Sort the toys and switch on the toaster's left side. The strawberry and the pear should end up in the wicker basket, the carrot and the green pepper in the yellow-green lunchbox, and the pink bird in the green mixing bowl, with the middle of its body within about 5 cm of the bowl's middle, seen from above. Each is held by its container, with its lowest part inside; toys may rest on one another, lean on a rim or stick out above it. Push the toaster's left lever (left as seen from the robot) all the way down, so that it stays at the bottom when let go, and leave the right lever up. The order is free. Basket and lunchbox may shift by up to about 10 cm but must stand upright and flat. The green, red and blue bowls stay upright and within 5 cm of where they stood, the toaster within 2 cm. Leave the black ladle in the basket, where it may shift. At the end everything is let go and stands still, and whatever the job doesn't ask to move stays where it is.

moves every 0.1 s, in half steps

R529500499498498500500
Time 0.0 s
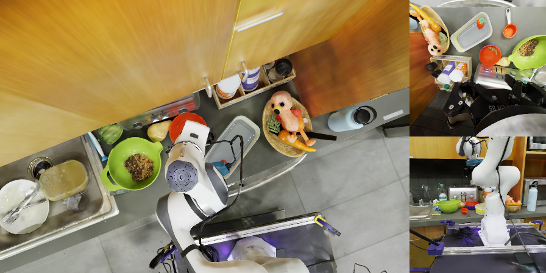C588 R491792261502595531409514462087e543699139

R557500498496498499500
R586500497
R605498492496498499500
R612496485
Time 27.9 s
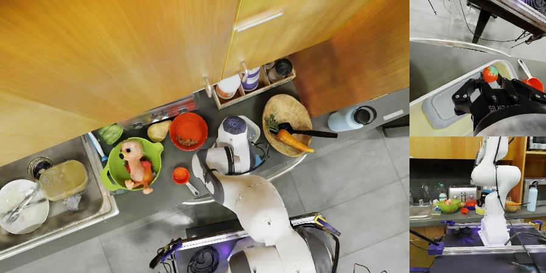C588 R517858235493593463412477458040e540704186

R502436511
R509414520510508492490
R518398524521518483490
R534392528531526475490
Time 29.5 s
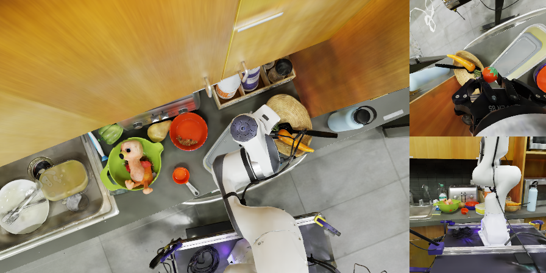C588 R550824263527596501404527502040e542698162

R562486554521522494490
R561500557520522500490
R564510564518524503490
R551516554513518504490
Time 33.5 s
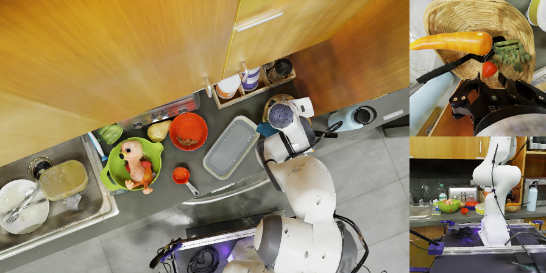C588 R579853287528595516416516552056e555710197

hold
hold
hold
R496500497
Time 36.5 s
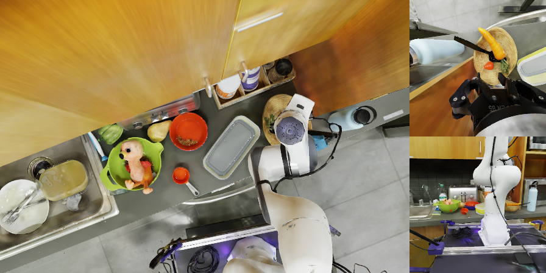C588 R575824276523595519409528469056e547699167

R508482418487452492500
R504488419489452492500
R499492423491452492500
R491498435491452492500
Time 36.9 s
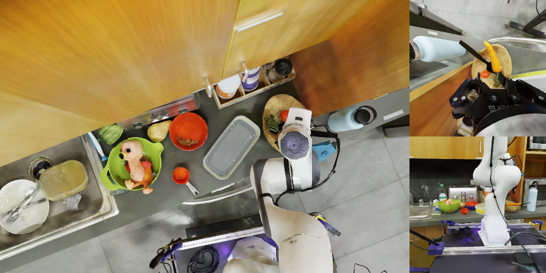C588 R577825265522596517421528445056e546698159

R487504445493450493500
R485508457493456495500
R488510467495464495500
R490508476497472495500
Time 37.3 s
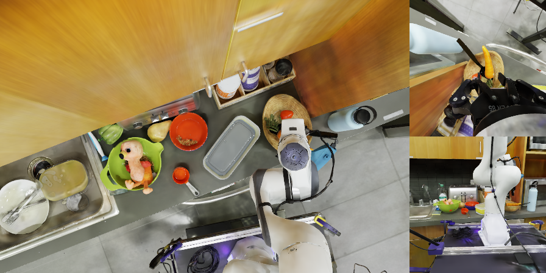C588 R576829259520597517435526429056e546697155

R491504482499476494500
R494502487501480494500
R495502491501482494500
R499502494501482494500
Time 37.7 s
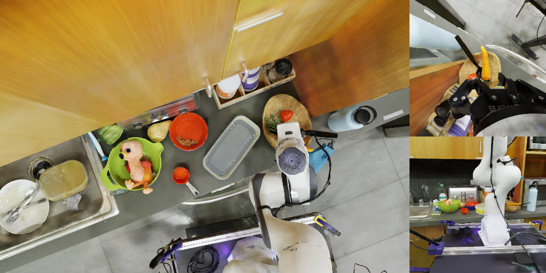C588 R575831256520597517442525423056e546697155

R502504498499482496500
R502502500501486496500
R501498504501492496500
R501496506503494496500
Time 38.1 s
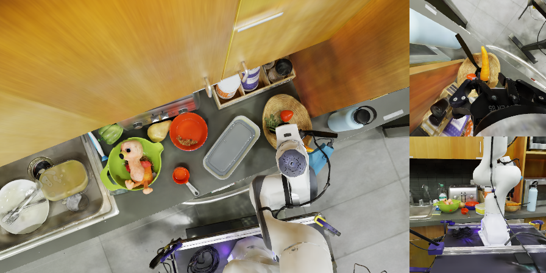C588 R575832255520597517446525419056e546697155

R501496506
R501496506
R501496504
R499496504
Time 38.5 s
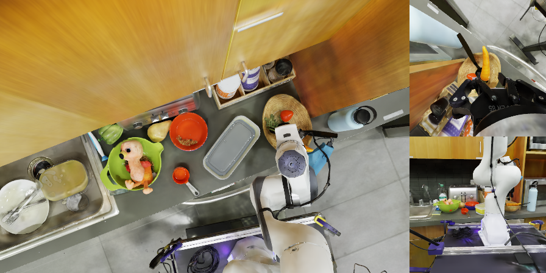C588 R575832256520596518448526418056e547697155

R499498504
R497498504
hold
hold
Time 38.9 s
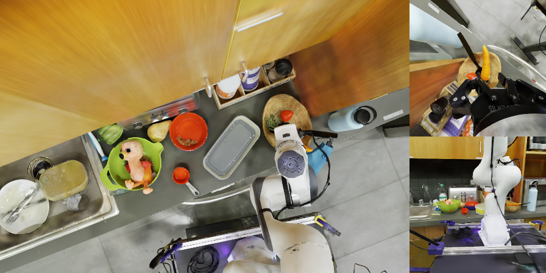C588 R575832256520596519449527418056e547697155

hold
hold
hold
R505522507
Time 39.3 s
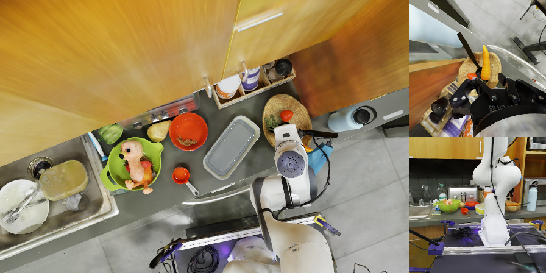C588 R575832256521596519448527419056e547697156

R508544512
R508548512
R512562510
R516562513
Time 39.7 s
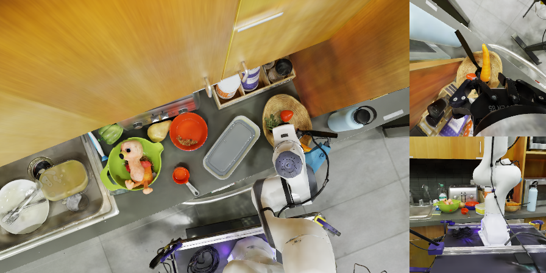C588 R575837257521596520449528419056e548698160

R520558516
R517544517
R517538519
R515534519
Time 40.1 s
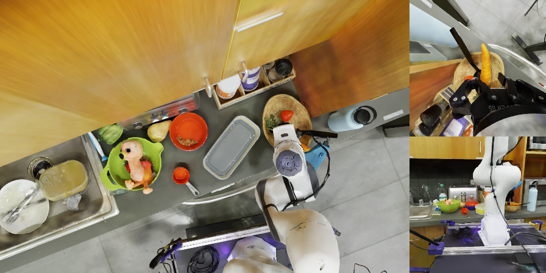C588 R576842257521596519448527419056e550699167

R515530519
R513530517
R513530517
R513530517
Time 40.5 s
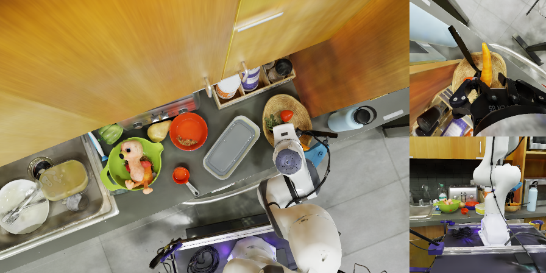C588 R576845258521596519449528419056e552700171

R514528515
R514522515
R512518512
R512512512
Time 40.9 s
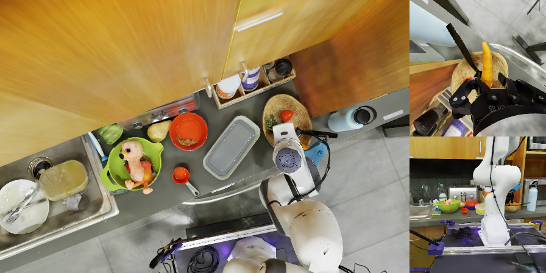C588 R577847259521596519448527419056e552700174

R512510510
R510510510
R511510508
R509510508
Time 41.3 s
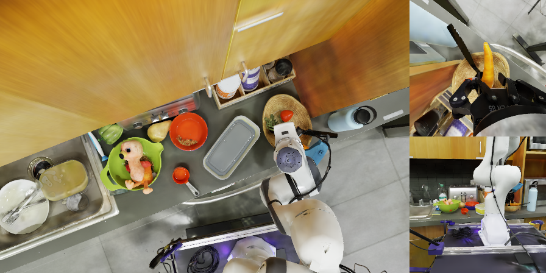C588 R578848259521596519448527419056e553701174

R505508507
R501506504498500502460
R497502504498500500460
R496498501500500500460
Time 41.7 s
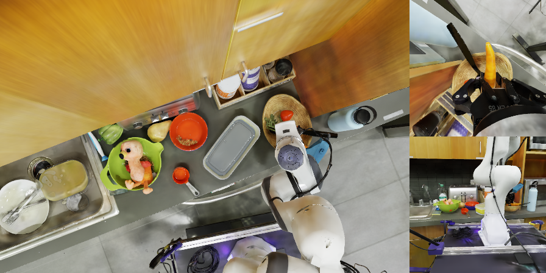C588 R578849260520596519448527419035e554701176

R498496498500500500461
R499496496500500500470
R499496496500500500470
R499496496500500500470
R501496496
R501496496
R499496496
R499496496
R499496496
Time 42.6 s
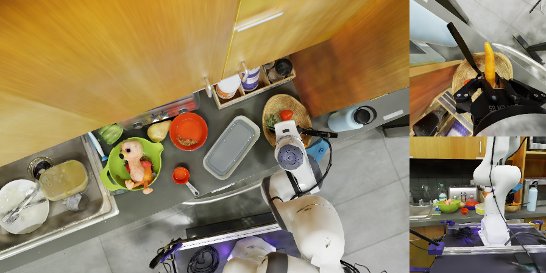C588 R578849260520596519448527419030e554701177

R499496496
R499496496
R499496496
R499496496
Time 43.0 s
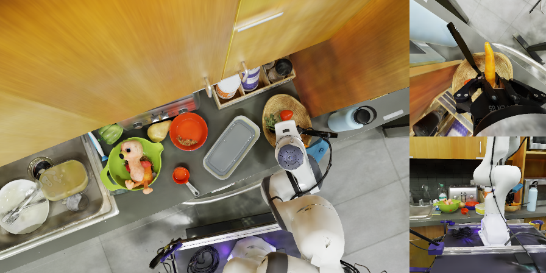C588 R578849260520596519448527419030e554701177

R499496496
R499496496
R499498496
R501498496
hold
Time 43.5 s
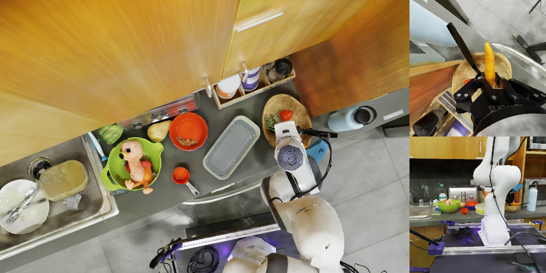C588 R578848260520596519448527419030e553701176

hold
hold
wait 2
R498478498500506502490
R497454495500510502490
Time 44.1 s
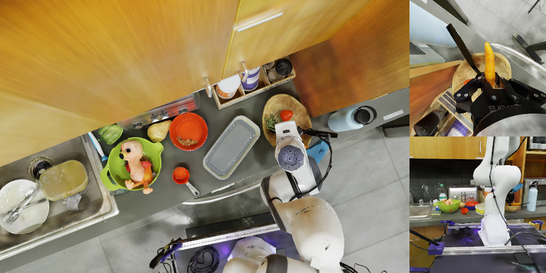C588 R578848260520596518447526420030e553701175

R487446494499524504490
R475444492501536504490
R455452488501544506490
R441462488503550509490
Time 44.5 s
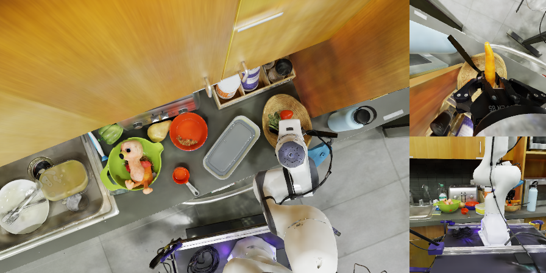C588 R576840258520597514433524430030e549699167

R423470486502554511490
R411474486504556511490
R409480486504556511490
R411482488504556511490
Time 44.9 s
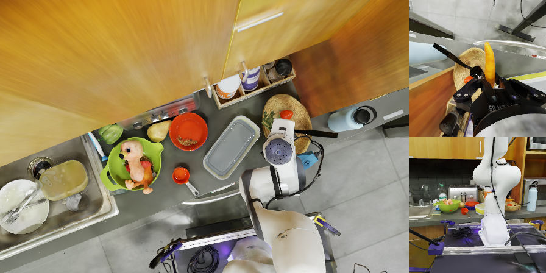C588 R564837256518598509416520450030e545698161

R415488489502558511490
R418490492502558511490
R420494492503558509490
R419494496503556509490
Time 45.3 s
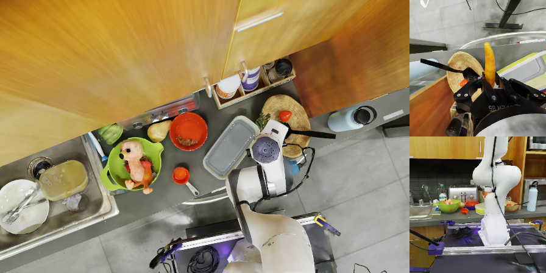C588 R553836253515599505404516476030e543698159

R419498496503556509490
R417500498504556511490
R417502500504558511490
R415506499502558511490
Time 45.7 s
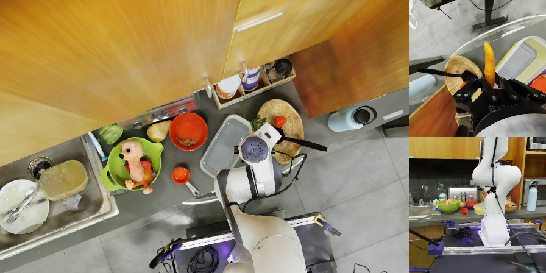C588 R543837251511599503401511504030e541698158

R413510497502558511490
R407516496500556510490
R411524496500556510490
R413532497500556512490
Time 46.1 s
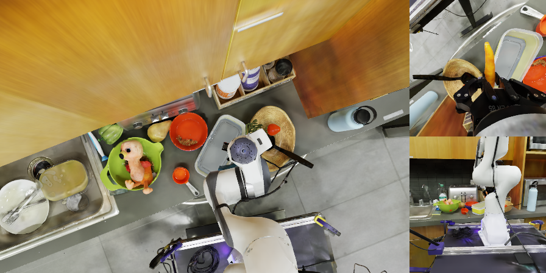C588 R532837249508600502405507531030e540698158

R425544497500556512490
R435556499500556514490
R447570503500556514490
R455580502498550514490
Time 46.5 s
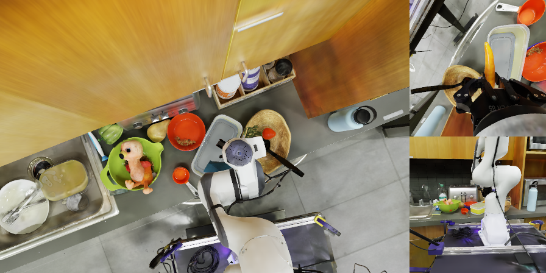C588 R527838249504600503417501556030e539698159

R461580501496538511490
R466588498494524511490
R470590497492514509490
R474588495491508506490
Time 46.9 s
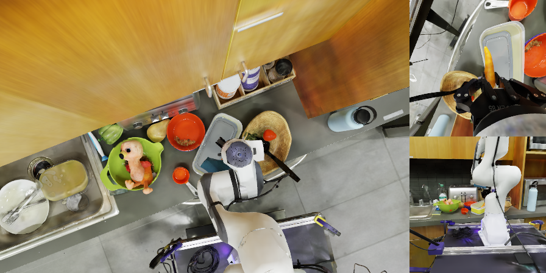C588 R525843249501600504424498565030e540698163

R478580496491506506490
R480576497491504505490
R482574499493504505490
R484572501493504503490
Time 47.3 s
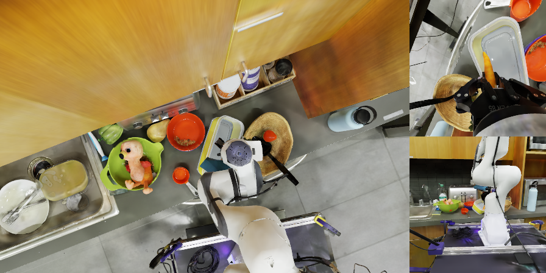C588 R524848248500600502424498565030e540699168

R485560503496504501490
R487550504
R487550502494502501490
R487550502493502503490
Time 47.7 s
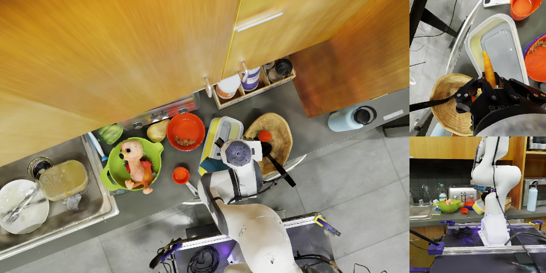C588 R524848249500600503425498566030e540699169

R486550502493502503490
R486550502493502503517
R486550502493502503517
R486550502493502503517
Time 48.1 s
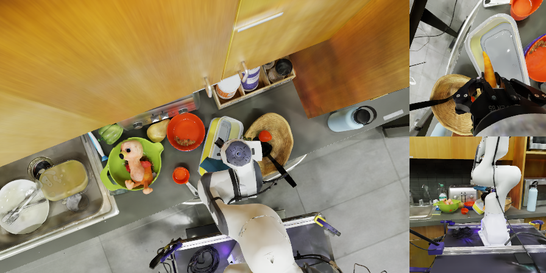C588 R524849248500600502425498566040e540699169

R487550502493502503511
R489542506
R489540502
R490540500494502501500
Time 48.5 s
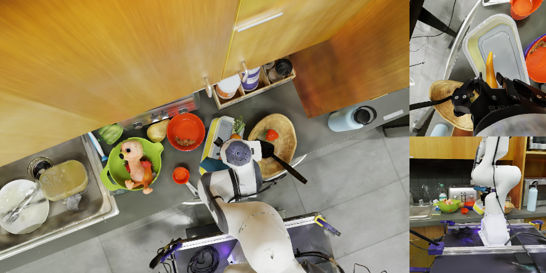C588 R523850249499600503425498566046e540699171

R490538500494502501500
R492538499494502501500
R492538499494502501500
R492538499494502501500
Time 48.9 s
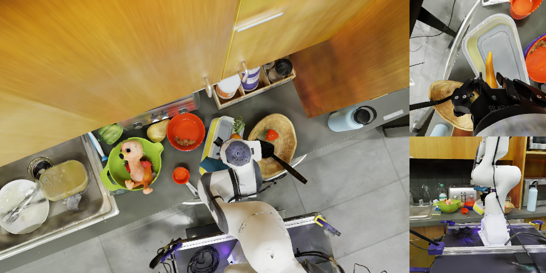C588 R523850249499600503425497566046e540699171

R492538499494502501500
R492538497494502501500
R492536497494502501500
R492536497492502501500
R492536497492502501500
R492536497492502501500
R492536497492500501500
R492536497492500501500
R494524497492500501500
R496514497492500501500
R494504499492500501500
R494496501492500501500
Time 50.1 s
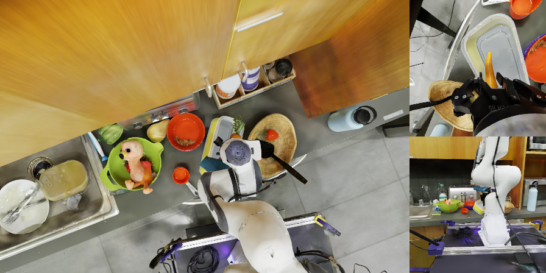C588 R523850249499600503425498566046e540700172

R483494505494500501500
R472492511
R472494511
R466496510
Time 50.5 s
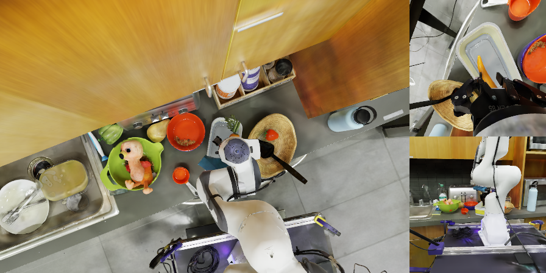C588 R522850249499600502424498565046e540700172

R464496508
R462498509
R462498509
R461498511
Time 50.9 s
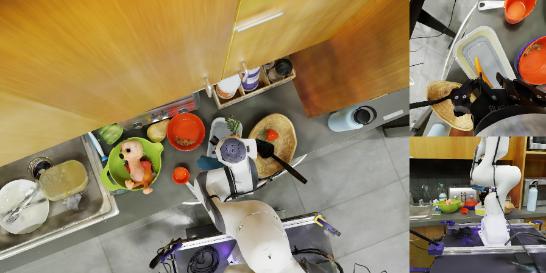C588 R519849250499600502424498565046e540700171

R463500512
R466500510
R472502509
R476504508
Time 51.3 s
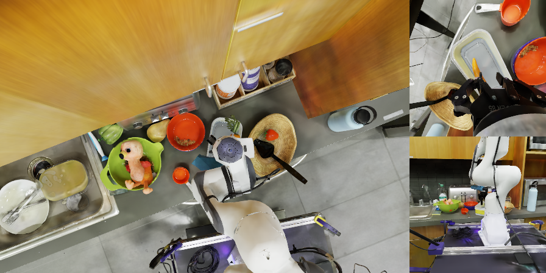C588 R517848250499600502424498565046e539700171

R478506508
R481506507
R481506507
R487508506
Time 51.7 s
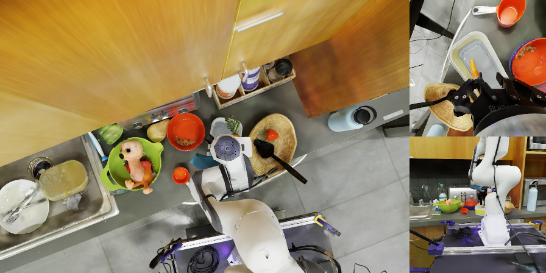C588 R515848251499600501425499566046e539700172

R493508505
R500506502
hold
R504498501
